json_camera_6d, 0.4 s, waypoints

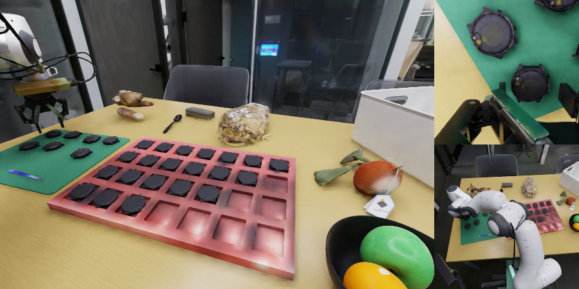R -590 -58 764, -2 87 49, -69 34 -64, 60. Camera 330, -2 -88 -47
{"arm": {"position": [-0.590, -0.058, 0.764], "rotation": [0.724, 0.348, -0.595, -0.689, 0.341, -0.640], "gripper": 0.060}}

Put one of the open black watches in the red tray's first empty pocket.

{"arm": {"position": [-0.590, -0.044, 0.772], "rotation": [0.742, 0.305, -0.597, -0.670, 0.351, -0.654], "gripper": 0.060}}
